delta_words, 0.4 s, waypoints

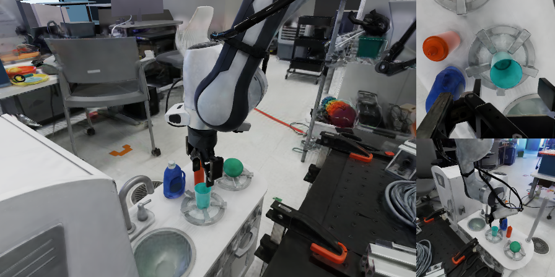R -15 436 523, -1 100 0, 51 1 -86, 71. Camera 558, 0 52 86, 100 0 0

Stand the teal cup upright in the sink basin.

R right 1 down 52 near 1 tipaway 0 open 1
